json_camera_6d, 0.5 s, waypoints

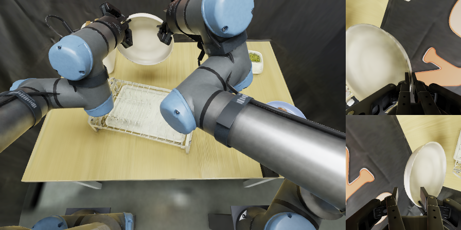R -26 -288 536, -38 -40 83, -42 88 23, 45. L -150 -306 573, 16 -65 74, -44 -72 -54, 7. Camera 745, 0 -48 -88
{"right": {"position": [-0.026, -0.288, 0.536], "rotation": [0.826, 0.260, 0.501, -0.417, 0.879, 0.231], "gripper": 0.045}, "left": {"position": [-0.150, -0.306, 0.573], "rotation": [-0.885, 0.237, 0.400, -0.437, -0.719, -0.541], "gripper": 0.007}}

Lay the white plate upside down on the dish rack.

{"right": {"position": [-0.035, -0.302, 0.559], "rotation": [0.826, 0.254, 0.503, -0.408, 0.886, 0.221], "gripper": 0.045}, "left": {"position": [-0.150, -0.307, 0.571], "rotation": [-0.885, 0.236, 0.401, -0.437, -0.717, -0.543], "gripper": 0.000}}
